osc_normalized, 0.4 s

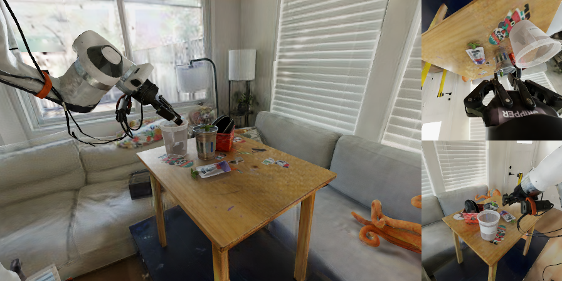R 535 147 184, 64 -25 -73, 48 87 13, 36. Camera 133 -437 385, 64 67 -38, 72 -70 -3

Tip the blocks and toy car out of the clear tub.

[0.019, 0.161, -0.001, -0.020, -0.094, -0.023, 0.18]
